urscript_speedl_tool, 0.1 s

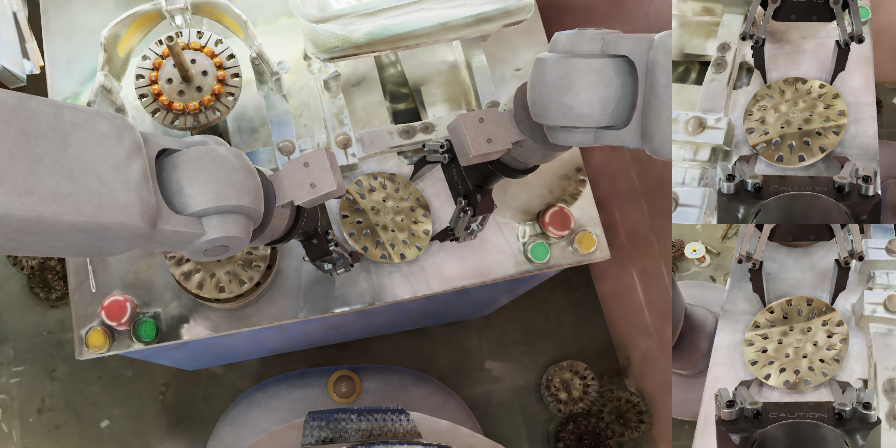R 107 824 222, -37 92 -11, -28 0 96, 77. L 16 825 201, 43 89 13, 30 0 -95, 77. Camera 836, 0 97 24, 100 0 0

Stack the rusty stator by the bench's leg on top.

speedl(in_tool([0.081, -0.023, -0.111, 0.00, 0.00, 0.00]), a=5) # right
rq_move(63) # right
speedl(in_tool([0.032, 0.023, -0.135, -0.05, -0.02, -0.01]), a=5) # left
rq_move(64) # left
